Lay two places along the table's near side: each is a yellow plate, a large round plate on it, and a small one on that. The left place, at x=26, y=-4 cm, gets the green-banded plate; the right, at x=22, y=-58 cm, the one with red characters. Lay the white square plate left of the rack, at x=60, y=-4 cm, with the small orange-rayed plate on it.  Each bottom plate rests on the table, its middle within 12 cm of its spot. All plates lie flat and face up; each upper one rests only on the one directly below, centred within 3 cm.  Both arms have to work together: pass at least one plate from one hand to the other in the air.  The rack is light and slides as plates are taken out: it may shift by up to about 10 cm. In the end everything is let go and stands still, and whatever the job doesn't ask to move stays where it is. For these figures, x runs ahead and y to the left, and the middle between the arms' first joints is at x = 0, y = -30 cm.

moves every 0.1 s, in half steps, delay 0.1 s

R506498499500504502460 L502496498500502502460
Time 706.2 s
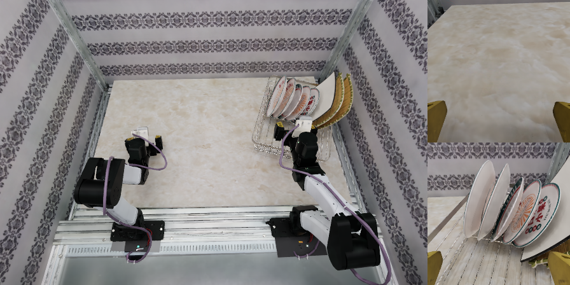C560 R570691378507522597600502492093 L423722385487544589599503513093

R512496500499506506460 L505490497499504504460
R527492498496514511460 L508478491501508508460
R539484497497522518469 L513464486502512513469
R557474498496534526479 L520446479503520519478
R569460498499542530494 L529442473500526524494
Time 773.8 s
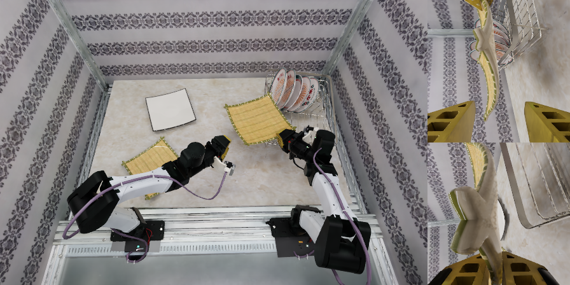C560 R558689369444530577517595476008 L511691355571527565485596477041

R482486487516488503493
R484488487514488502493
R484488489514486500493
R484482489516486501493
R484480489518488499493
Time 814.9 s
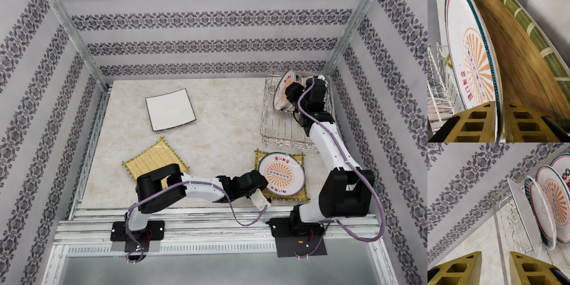C560 R572670407500541591571564471023 L547728330567563539447578467004

hold
R500506500497502495500 L498498500500498500515
R500508500493504491500 L498494500502498500515
R498516500487508482500 L490492496502498502512
R500526498482512473500 L479494490
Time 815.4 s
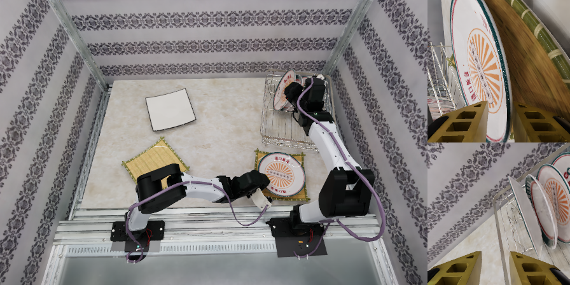C560 R571670407500542591572563471023 L548727330569561540449579467018

R505538497476518461500 L465488482
R511548494470524452500 L451476477
R515554494465528445500 L440468473
R522556492463532441500 L436464469499498506500
R527554486463532441500 L427456477499496506500
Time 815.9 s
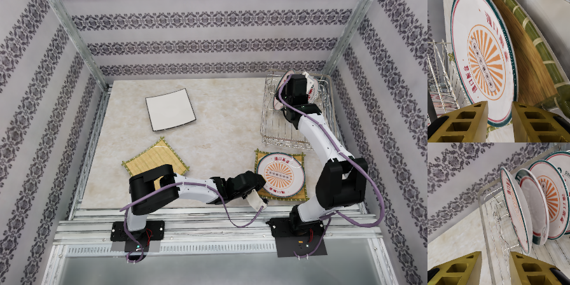C560 R566675409513551585580545461023 L543726329569560540449580467018

R531552483463532441500 L415456487499494508500
R535544484468528448500 L394450512499490508500
R537540486474526453500 L377448530498488510500
R542536491478520464500 L366448550498486512500
R543534499483516471500 L364452558498486512500
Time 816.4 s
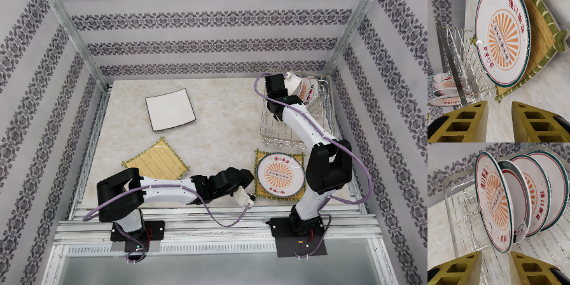C560 R565686412541557571583510445023 L529709330571553545457584468018

R542530505489512480500 L369458553498490514500
R541528507493510485500 L371468545495492517500
R534518504496508489500 L372472539493494517500
R532508503499508492500 L372474535491496517500
R526504500501508492500 L375474533489496514500
